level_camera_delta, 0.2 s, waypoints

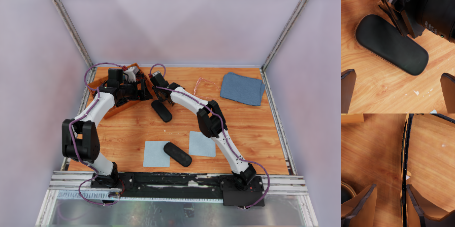R -51 915 646, -17 75 64, 87 -18 46, 30. L -143 790 560, 59 60 54, 80 -48 -36, 84. Camera 957, -1 87 50, 100 1 0

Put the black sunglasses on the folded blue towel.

R508507506503501497499 L500500500500500500499
